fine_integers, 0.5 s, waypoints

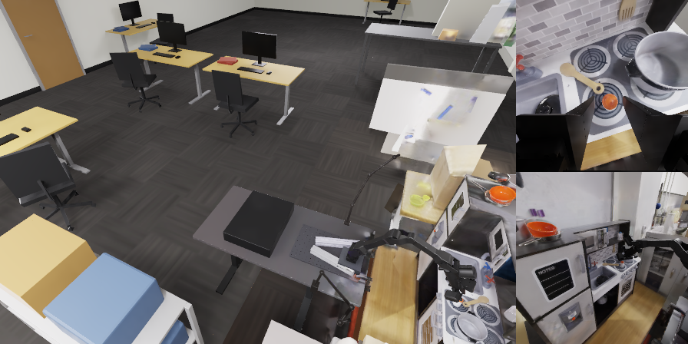R 557 -71 81, 61 -8 -79, -28 -95 -12, 42. Camera -56 -1198 1508, -35 69 -64, 89 46 0
55672,-7139,8078,-29122,4803,-10088,4178

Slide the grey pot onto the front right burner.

59945,-13671,9096,-29230,-193,-11670,4264
